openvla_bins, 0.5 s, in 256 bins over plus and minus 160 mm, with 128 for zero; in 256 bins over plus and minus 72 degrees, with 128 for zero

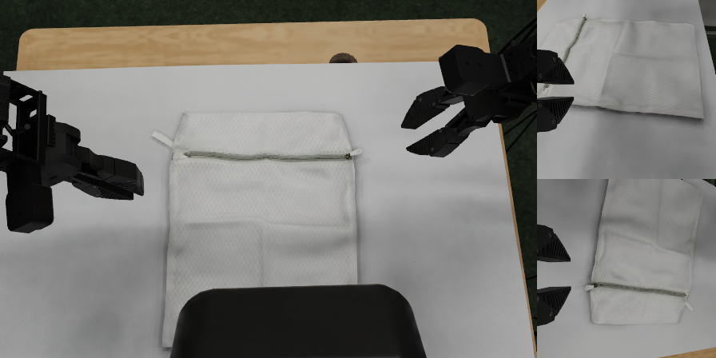R 208 -62 1088, -51 36 79, -16 -93 32, 30. L -190 10 1064, 57 27 77, -81 32 49, 15. Camera 1095, 0 -40 -91

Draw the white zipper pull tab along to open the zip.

done
